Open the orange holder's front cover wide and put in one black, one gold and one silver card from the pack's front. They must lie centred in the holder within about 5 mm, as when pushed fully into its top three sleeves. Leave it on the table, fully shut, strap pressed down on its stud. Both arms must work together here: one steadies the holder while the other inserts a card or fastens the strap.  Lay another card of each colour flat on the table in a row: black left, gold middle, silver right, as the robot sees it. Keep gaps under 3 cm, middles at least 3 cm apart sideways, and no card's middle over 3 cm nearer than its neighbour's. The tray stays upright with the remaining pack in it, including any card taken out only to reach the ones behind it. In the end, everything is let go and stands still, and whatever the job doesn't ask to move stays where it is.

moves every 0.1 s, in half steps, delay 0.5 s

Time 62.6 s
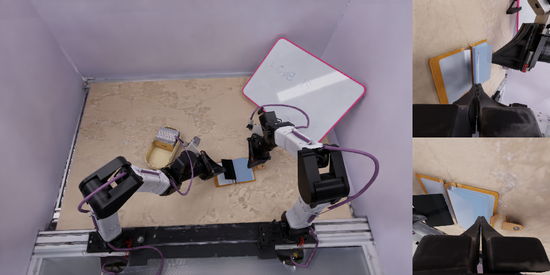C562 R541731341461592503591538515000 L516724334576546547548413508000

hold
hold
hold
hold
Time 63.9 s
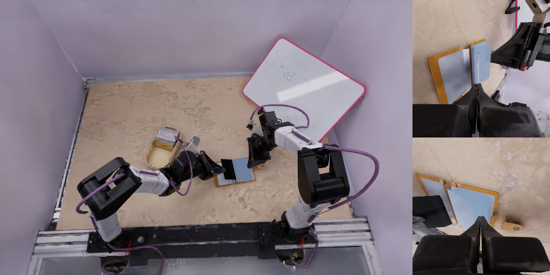C562 R541731341461592503591538515000 L516723334576545547547412507000

L509514503
L509514503
L509516503
L509512503
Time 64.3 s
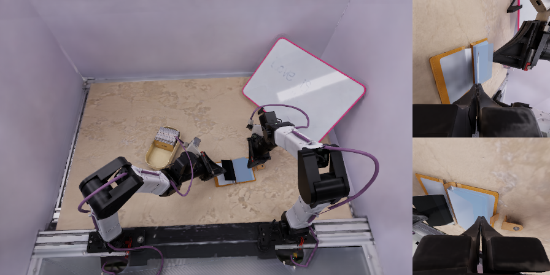C562 R541731341461592503591538515000 L516725334576545547548413506000

L509502503
L509492505
L507492503
L505492503
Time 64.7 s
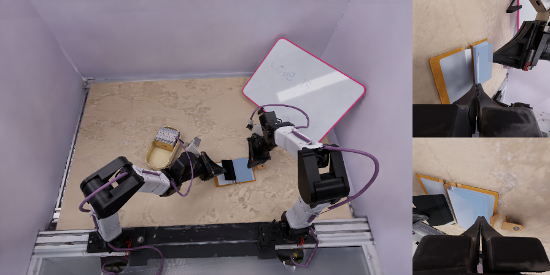C562 R541731341461592503591538515000 L516725334576545547548413506000

L503494504
L502494502
L502494502
L502494502
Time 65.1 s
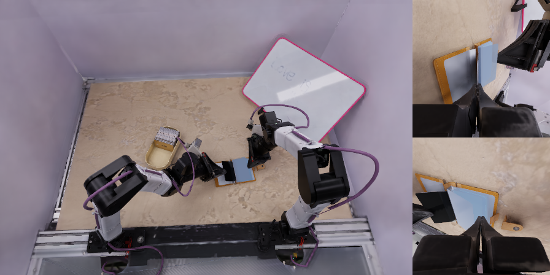C562 R541731341461592503591538515000 L517727334576546546549413506000

L502494502
L502494502
L502496502
L502496502
L502496502
L502496502
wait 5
L500500500500500498506
L500504500500500498506
L500508500500500498506
L496520499
L493528495
L491532495
L491534493495500505500
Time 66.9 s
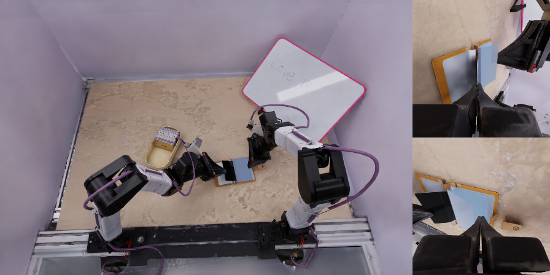C562 R541731341461592503591538515000 L518726335576546547549413506001

L489538492495500505500
L495536493493500505500
L503532491493500507500
L509528493493500507500
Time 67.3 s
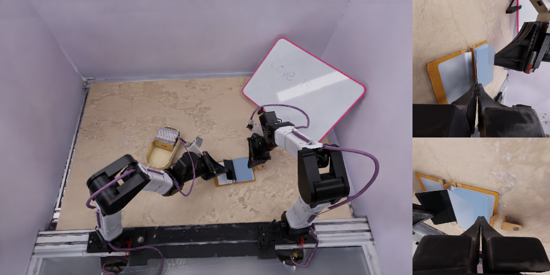C562 R541731341461592503591538515000 L519726336577543548547412504003

L513526492493500507500
L513528492491498507500
L515530492491498507500
L513530490491498507500
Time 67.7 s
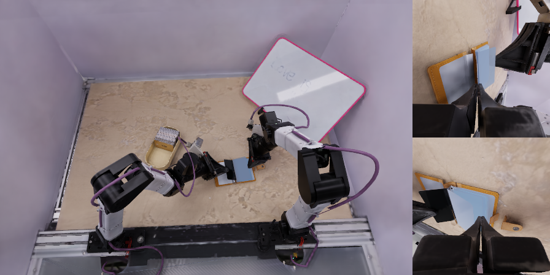C562 R541731341461592503591538515000 L520728336577542548546411503003

L513532490491498507500
L515532490489500508500
L515530490489500508500
L514530488489500508500
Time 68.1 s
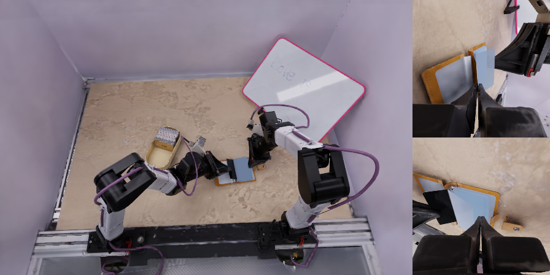C562 R541731341461592503591538515000 L522727337578541548545411502004

L510528486491500507500
L508526485491500506500
L505524483493500505500
L503524483493502505500
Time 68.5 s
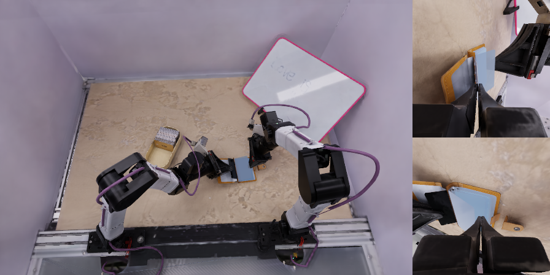C562 R542731341462592503592538514000 L524728338577541548546411503004

L503522483493502505500
L501522484490502504500
L501522484490502504500
L501522484490502504496
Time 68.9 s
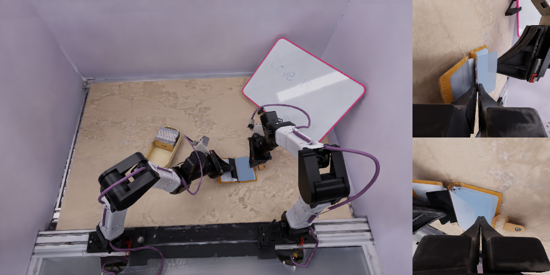C562 R542731341462592503592538514000 L525728338577542549547412503004

L501522484493502505500
L501518484492502503500
L502510486494502503500
L502510486
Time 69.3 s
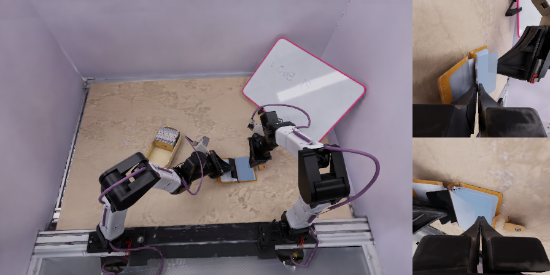C562 R542731341462592503592538514000 L525728338576542549547412503004

L502510486
L502510486496504503506
L502510486
L494510485
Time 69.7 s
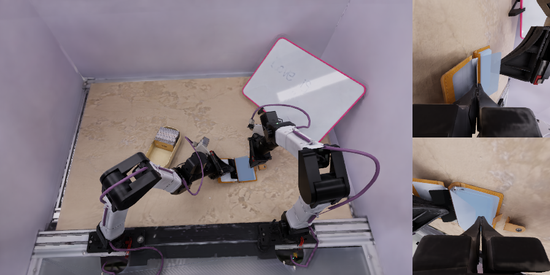C562 R542731341461592503592538514000 L525730338575544549548412505000

L485510484
L477510483
L469512481
L471512480
L465510481496504503500
L462510488497500505500
L458512488497500505500
L454512489495500507500
L452510489495500507500
L450510490495502507500
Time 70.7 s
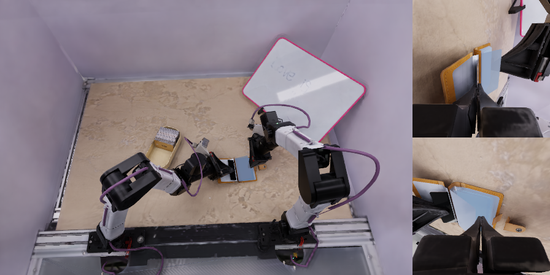C562 R542731341461592503591538514000 L525730337576543548547412505001

L456510491497502507500
L463508494497502505500
L467508495497502507500
L467508495497500507500
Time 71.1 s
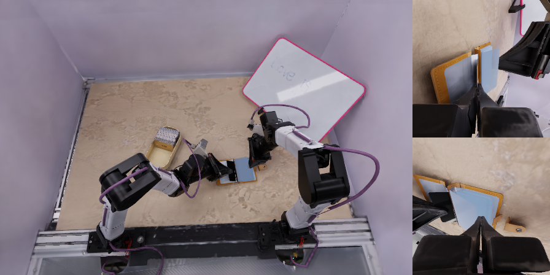C562 R541731341461592503591538515000 L523730335577543548546412505001

L467508495497500507500
L467508495497500507500
L471510496497502507500
L480512499
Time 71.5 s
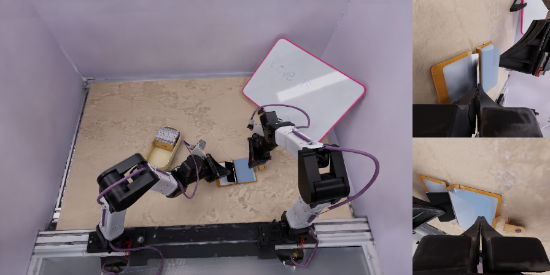C562 R541731341461592503591538514000 L522730335577543547547412505001

L488512502
L490512504
L494510503
L494508503
L494508503
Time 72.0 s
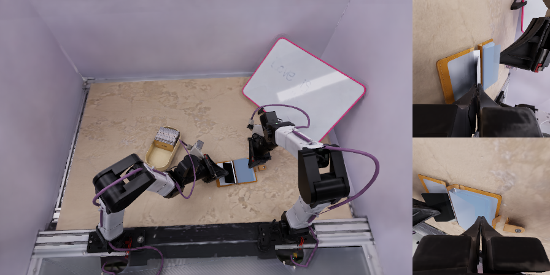C562 R541731341461592503591538514000 L519730334577544546547412505001

L494508503
L496506503
L496506501
L496506501
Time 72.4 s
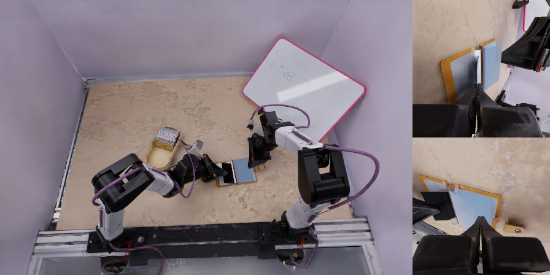C562 R541731341461592503591538515000 L518730334577545545548412505001

L496506501
L496506501
L496506501
L498506500
L498506500
L498506500
L498506500
L498506500
L496498501
L496490501
L494484501
L496476501
L498470500
L502464500
L498458502505500493500
L493450505507500491500
L489442508508500489500
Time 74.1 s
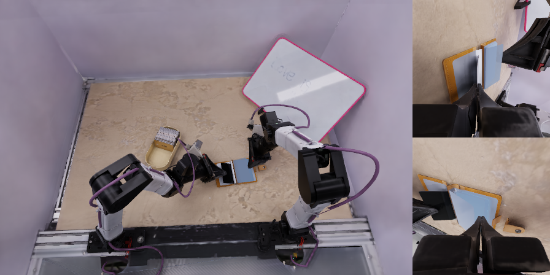C562 R541731341461592503591538515000 L517730333576547545550414507001

L491434509508502487500
L504436510510504484500
L515444506510506484500
L522454500510506486500
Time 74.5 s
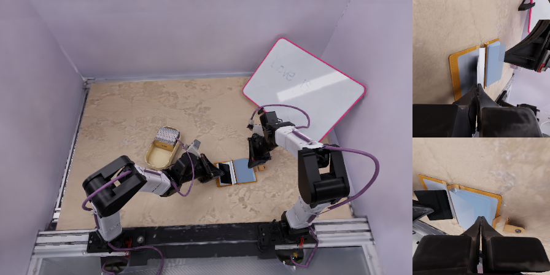C562 R541731341461592503591538515000 L514729333574551545552415509001

L524460498510508486500
L524456500510508486500
L526454500510508484500
L525454502510508484500
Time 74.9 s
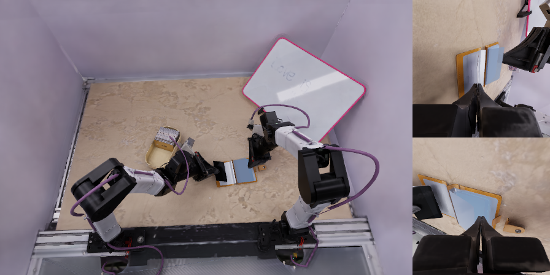C562 R541731341461592503591538515000 L510726334572551548553416512001

L523458502510506486500
L519464505508504489500
L515474506507502491500
L511484504505502495500
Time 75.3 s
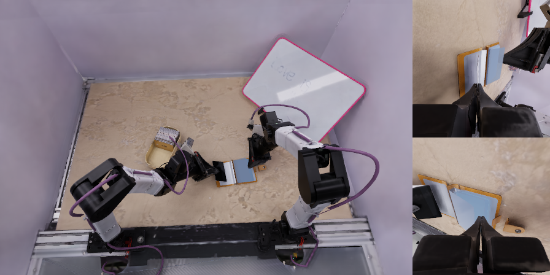C562 R541731341461592503591538515000 L509726334571552547553416512001

L509490503
L507496503
hold
L502504498
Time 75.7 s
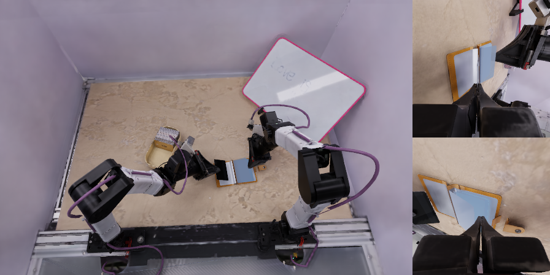C562 R541731341461592503591538515000 L511722335575547547549413508001

L499506496
L499508496
L498508498
L498508498
